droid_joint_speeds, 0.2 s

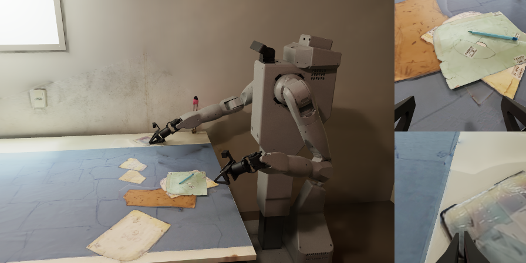R joints -22 -51 35 78 -57 -18 -4, 727 -423 15, 84 11 -53, 13 -99 1, 6. L joints -26 -1 27 -133 -20 37 65, 383 297 112, 74 -40 -54, -48 -88 0, 90. Torso joints -336. Base. Head 0 60. Camera 646 1763 884, -10 -93 -34, -99 11 0

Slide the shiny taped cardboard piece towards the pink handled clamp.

[0.24, -0.19, -0.05, 0.27, -0.08, 0.08, 0.01, 0.93, -0.04, 0.11, -0.06, 0.00, 0.09, 0.02, -0.07, 0.00, 0.000, 0.000, 0.000, 0.00, 0.00, 0.00]
